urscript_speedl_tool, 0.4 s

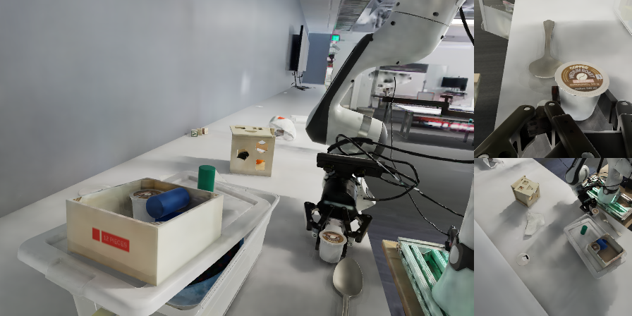R 206 315 499, -33 38 -86, -93 0 36, 45. Camera 341, 2 29 96, 100 -7 0

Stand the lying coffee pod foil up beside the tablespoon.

speedl(in_tool([0.000, 0.002, 0.001, 0.00, 0.00, 0.00]), a=5)
rq_move(241)
